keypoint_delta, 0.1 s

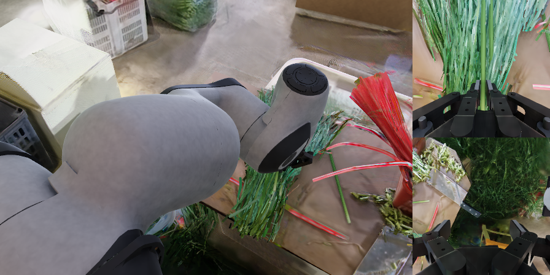R 321 454 139, 1 100 1, -11 2 -99, 85. L 167 678 475, 6 98 20, 97 0 -26, 9. Camera 764, 0 77 64, 100 0 0

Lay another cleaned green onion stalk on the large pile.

L502502500500501501500501501
